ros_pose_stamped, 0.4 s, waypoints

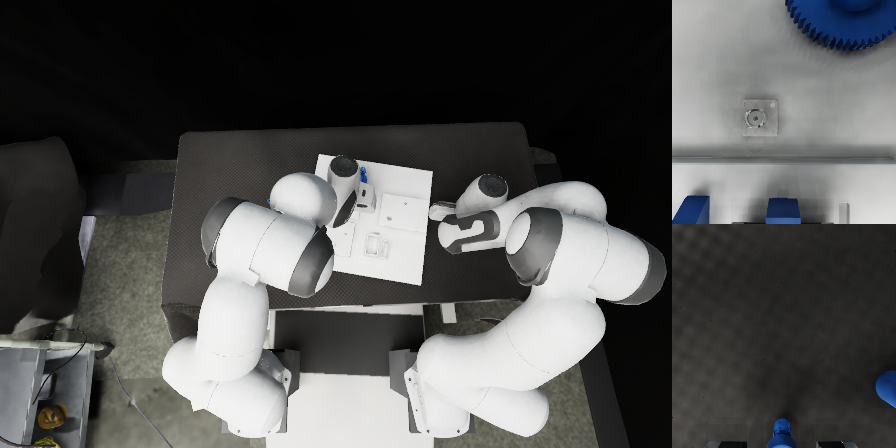R 440 -346 31, 0 0 -100, -18 -98 0, 28. L 490 12 31, -1 0 -100, -17 -98 0, 12. Camera 48 29 1173, 32 0 -95, 0 -100 0
right_pose: {position: {x: 0.4400, y: -0.3461, z: 0.0312}, orientation: {x: -0.996, y: 0.090, z: -0.001, w: 0.000}}
right_gripper: {position: 0.0282}
left_pose: {position: {x: 0.4901, y: 0.0121, z: 0.0309}, orientation: {x: -0.996, y: 0.087, z: 0.006, w: 0.001}}
left_gripper: {position: 0.0118}

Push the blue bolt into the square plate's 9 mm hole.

right_pose: {position: {x: 0.4400, y: -0.3461, z: 0.0312}, orientation: {x: -0.996, y: 0.089, z: -0.001, w: 0.000}}
right_gripper: {position: 0.0283}
left_pose: {position: {x: 0.4910, y: 0.0113, z: 0.0263}, orientation: {x: -0.996, y: 0.087, z: 0.004, w: -0.001}}
left_gripper: {position: 0.0000}
